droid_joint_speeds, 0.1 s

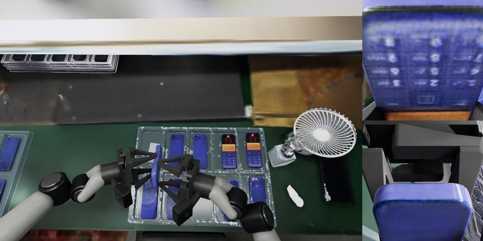R joints 13 32 -13 -131 -22 -24 -50, 395 44 210, 26 94 -20, 61 0 79, 71. L joints -34 58 -56 -95 -10 -45 -8, 427 72 185, 28 -94 -21, -62 -1 -79, 51. Camera 305 -25 772, 39 4 -92, 2 -100 -3

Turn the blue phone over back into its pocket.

[-0.02, -0.04, -0.06, -0.01, -0.08, 0.05, 0.00, 0.22, 0.00, 0.00, 0.00, 0.00, 0.00, 0.00, 0.00, 0.55]
